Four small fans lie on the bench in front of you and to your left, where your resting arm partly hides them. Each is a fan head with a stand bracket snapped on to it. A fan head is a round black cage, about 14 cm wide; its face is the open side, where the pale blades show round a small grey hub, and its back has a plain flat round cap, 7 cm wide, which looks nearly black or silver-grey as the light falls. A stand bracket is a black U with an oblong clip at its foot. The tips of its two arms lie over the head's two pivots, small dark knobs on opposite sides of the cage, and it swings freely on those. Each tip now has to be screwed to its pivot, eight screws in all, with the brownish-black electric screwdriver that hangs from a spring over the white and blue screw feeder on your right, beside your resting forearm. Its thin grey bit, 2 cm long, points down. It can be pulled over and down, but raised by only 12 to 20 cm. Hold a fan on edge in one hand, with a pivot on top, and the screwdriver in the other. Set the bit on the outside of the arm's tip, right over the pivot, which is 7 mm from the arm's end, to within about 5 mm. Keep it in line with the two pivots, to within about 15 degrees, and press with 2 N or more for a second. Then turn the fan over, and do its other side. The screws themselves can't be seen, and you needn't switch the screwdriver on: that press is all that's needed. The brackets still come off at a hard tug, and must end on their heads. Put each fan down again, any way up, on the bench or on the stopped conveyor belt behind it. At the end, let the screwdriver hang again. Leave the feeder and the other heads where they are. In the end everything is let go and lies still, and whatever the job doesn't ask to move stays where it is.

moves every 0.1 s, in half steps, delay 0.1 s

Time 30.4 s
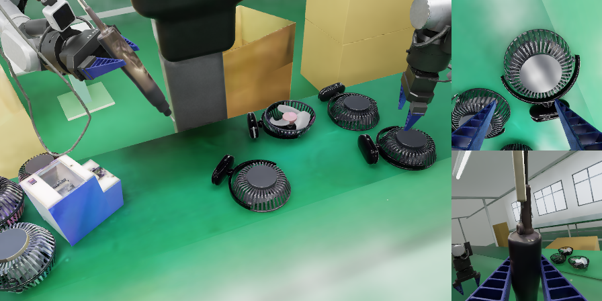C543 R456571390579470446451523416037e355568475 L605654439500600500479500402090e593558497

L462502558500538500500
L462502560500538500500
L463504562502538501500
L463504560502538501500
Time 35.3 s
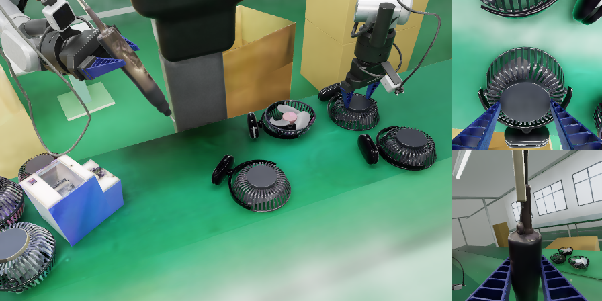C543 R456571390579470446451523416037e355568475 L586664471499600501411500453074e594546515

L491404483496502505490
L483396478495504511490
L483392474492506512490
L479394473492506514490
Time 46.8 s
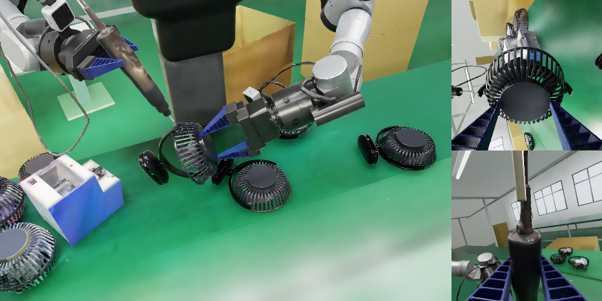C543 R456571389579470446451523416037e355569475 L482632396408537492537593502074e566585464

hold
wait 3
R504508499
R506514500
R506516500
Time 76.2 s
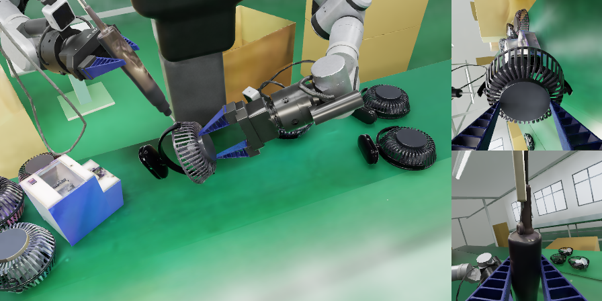C543 R456571389579470446451523416037e355569475 L481631396407537492537593503074e562590466

L504504501
hold
hold
hold
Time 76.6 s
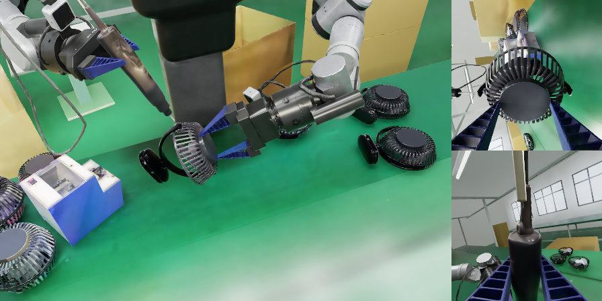C543 R456571389579470446451523416037e355569475 L482632396408538492537593503074e563590466

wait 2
R502508501
R504514501
R506518502
R506514502
R503508503
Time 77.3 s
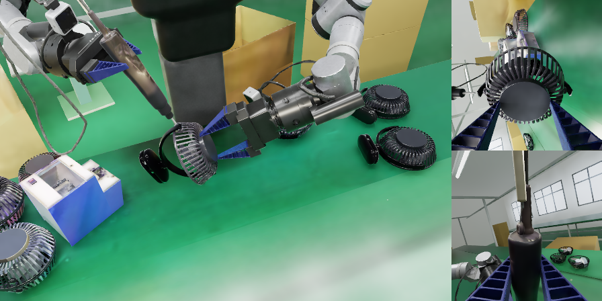C543 R457573389579470446451523416037e356570475 L482632396408538492537593503074e563590466

R501508502
R501512502
R502514501
R502510501
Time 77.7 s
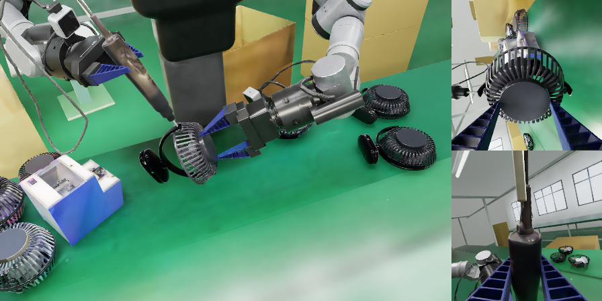C543 R457574390579470447451523416037e356572474 L482632396408538492538593503074e563590466

R502508501
R500506500
R499506502
R499506502
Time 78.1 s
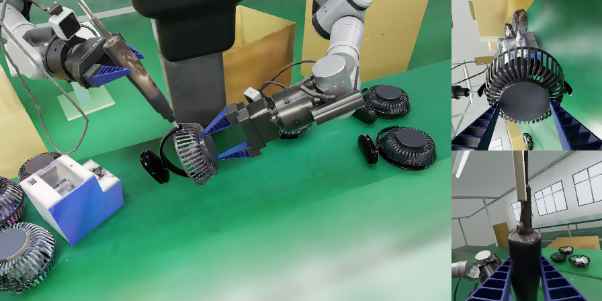C543 R457575390579469447452523415037e356572474 L482632396408538492538593503074e563590466

R500506500
R500504500
R500504500
R500504500
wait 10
R496492501
R491478502
R493478504 L521502498491506487490
R498480508 L544508499483510474490
R500484506 L555512498481514467490
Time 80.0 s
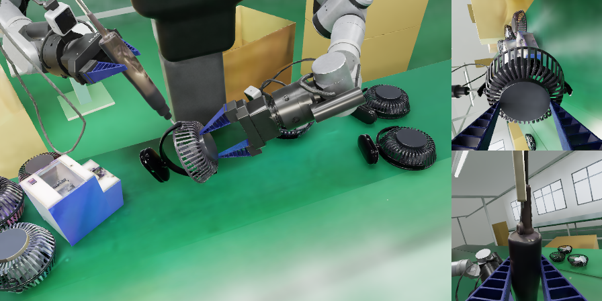C543 R456573390579471446451523416037e355569476 L483631396409541493541591498074e564588465

R501488502 L553512497481514465490
R502490501 L555512491481514465490
R501490502 L555512489482514468490
R501490502 L553512484482512468490
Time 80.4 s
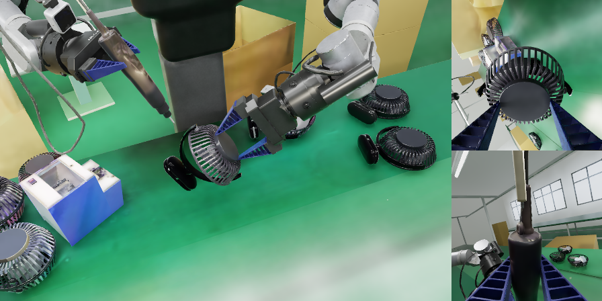C543 R456573390579471446451523416037e355569476 L493631394420559495559578481074e568580463

R501490502 L556512481481512467490
R502492501 L554512480481514467490
R502496501 L554512479481514467490
L553510476481512467490
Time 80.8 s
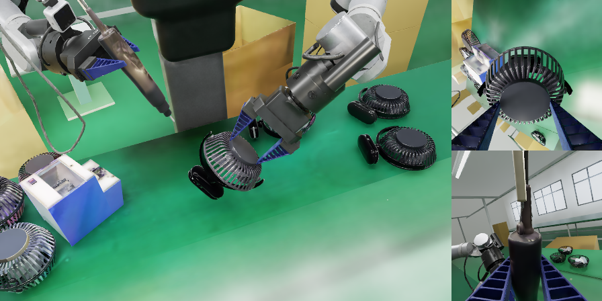C543 R456572390579470446451523416037e355569476 L502632390433574493571561464074e569574460

L554510474483512466490
L552510474482512468490
L554512472481512467490
L556516473481512467490
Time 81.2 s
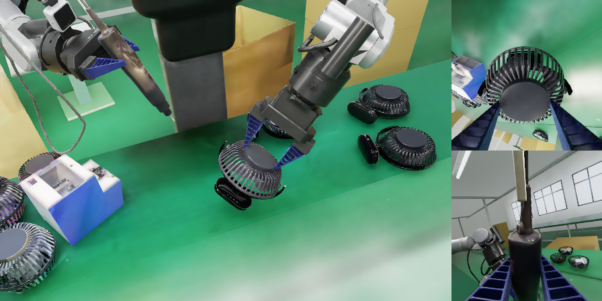C543 R456571390579470446451523416037e355569476 L511633385450586488578539451074e569568458

L554516474481514467490
L549518475482512470490
L544518480485508473490
L538516484488508478490
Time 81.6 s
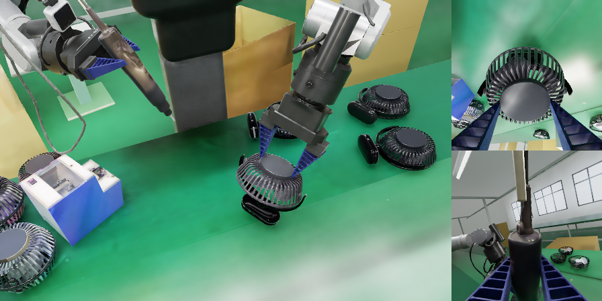C543 R456571390579470446451523416037e355569476 L519635380466592480578515440074e569565457

L526510491493504488490
L525510493496500493490
L526514491497500491490
L528516491497502491490e499512502
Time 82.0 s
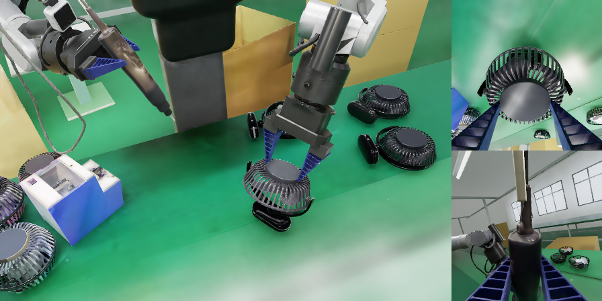C543 R456571390579470446451523416037e355569476 L522636378472593477577507437074e569564457

L523514492496502493490e499512502
L521514494497500495490
L521514494498500493490
L523514494498500493490
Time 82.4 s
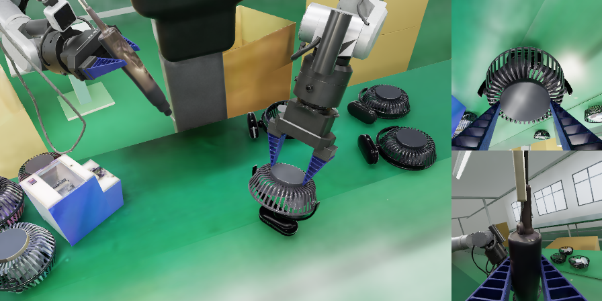C543 R456571390579470446451523416037e355569476 L524637377475593475576503435074e569565457

L518512495498500493490
L518510497
L513508498
L513508500
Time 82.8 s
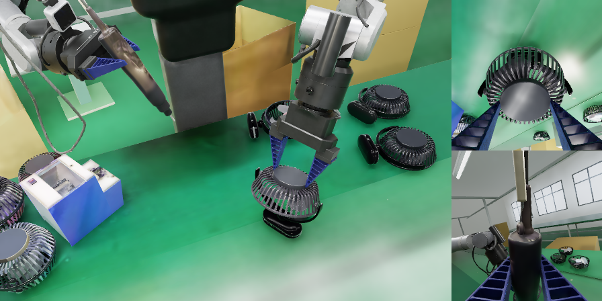C543 R456571390579470446451523416037e355569476 L525638376476594474576501435074e569566456

L513508500
L513508500
L515508500
L513506500
L512506501
L512506501
L529506523507498492490
L547506545514500487490
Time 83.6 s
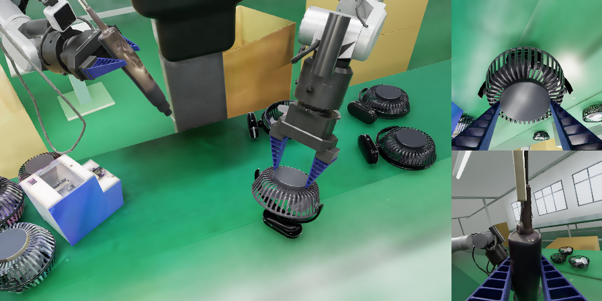C543 R456571390579470446451523416037e355569476 L525638377477594475576501435074e569565457

L557508554515500486490
L553506553512500489490
L545504553509500492490
L542508554511500493490
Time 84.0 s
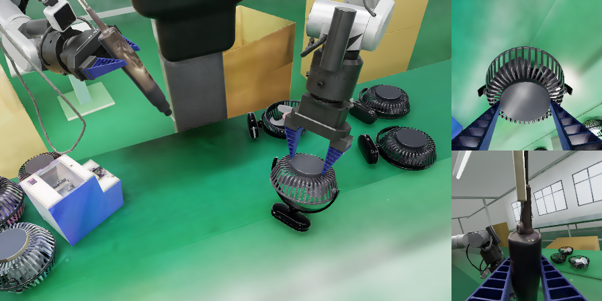C543 R456571390579470446451523416037e355569476 L536639387486597483576500435074e574563460

L542516556511500493490
L540520554511500493490
L540530554513500491490
L538536549514500489490e508518517
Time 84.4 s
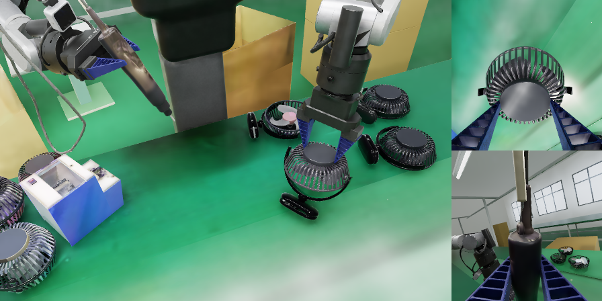C543 R456571390579470446451523416037e355569476 L545642397491599490576500435074e578562465

L533546543512500489490e502524513
L525550537511500493490
L518552530507500496490
L514548523505500497490
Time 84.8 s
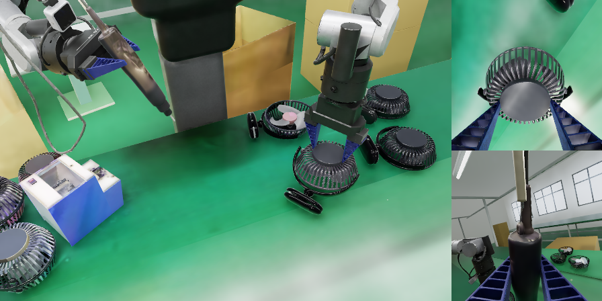C543 R456571390579470446451523416037e355569476 L552651405498600497576499435074e579565467

L509540517505500497490
L503522509
L502520509
L502522507
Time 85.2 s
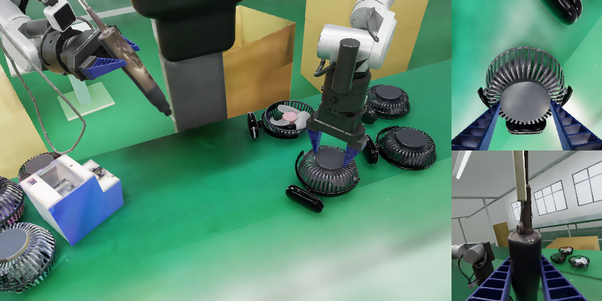C543 R456571390579470446451523416037e355569476 L554658408500600500576500435074e579568468

L503524509
L502518507
L501516504
L501516504
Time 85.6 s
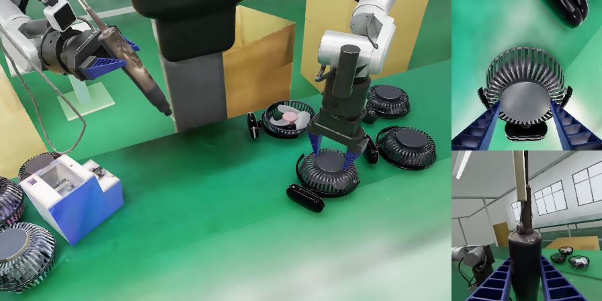C543 R456571390579470446451523416037e355569476 L554661409500600500576500435074e579570469

L501516504
L500514506
L501510504500500500517
L499506504500500500517
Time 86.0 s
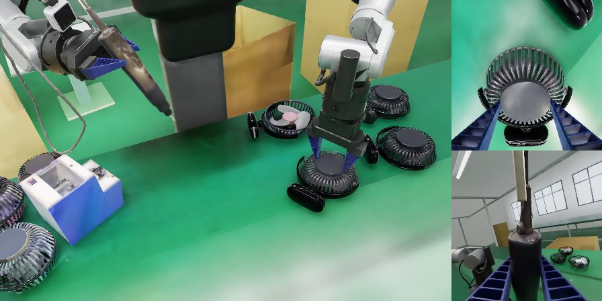C543 R456571390579470446451523416037e355569476 L555664409500600500576500435074e578571469

L499502502500500500515
L499502504
hold
hold
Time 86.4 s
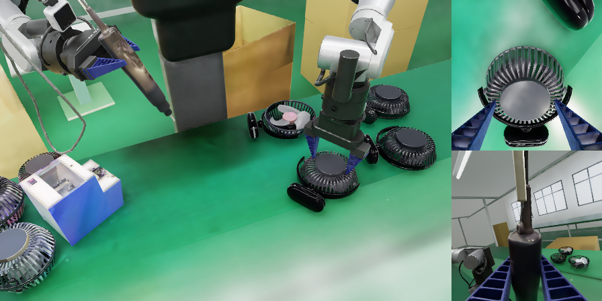C543 R456571390579470446451523416037e355569476 L555664409500600499576499435089e579571469

hold
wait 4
L496474507500506500500
L494448515500512500500
L486446527499518502500
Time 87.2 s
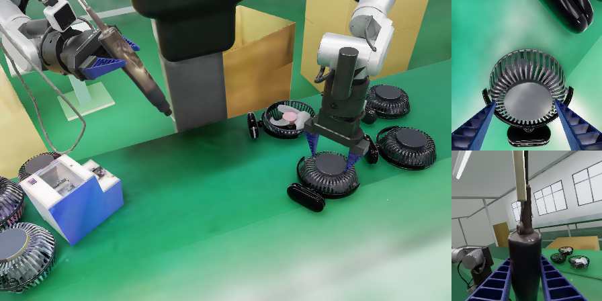C543 R456571390579470446451523416037e355569476 L555662411501600500575500433089e580569471

L477460541499522502500
L473478555500524500492
L472488559500526500492
L475498563502526501485
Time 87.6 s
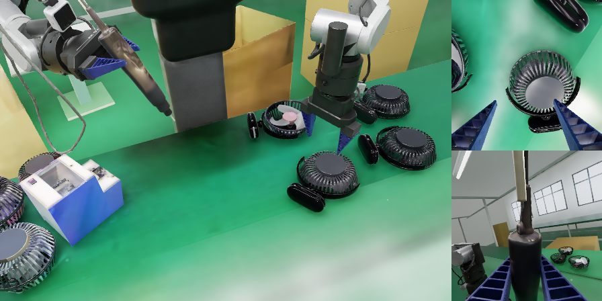C543 R456571390579470446451523416037e355569476 L551654420500600500564499423085e584565476

L475502563502526501489
L476502562500526500485e513506533
L474502561499526502490e513508535
L474500561499524502485
